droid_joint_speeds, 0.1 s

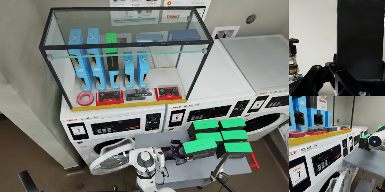R joints 34 -42 -53 -165 -122 80 124, 330 -354 29, 10 -99 -3, 99 10 -7, 60. Camera 4 -12 1028, 58 -8 -81, -5 -100 7

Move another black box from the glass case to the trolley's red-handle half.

[0.07, 0.29, -0.34, 0.11, 0.02, 0.15, 0.27, 0.78]
